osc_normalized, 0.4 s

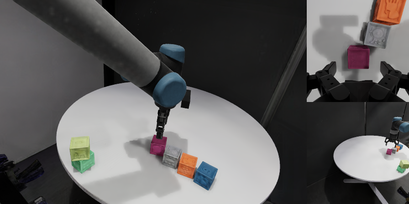R 616 -181 103, 1 0 -100, -91 -41 -1, 85. Camera 115 -449 515, 75 47 -47, 58 -81 10

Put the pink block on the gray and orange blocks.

[-0.002, 0.001, -0.305, 0.000, 0.000, -0.004, -1.00]
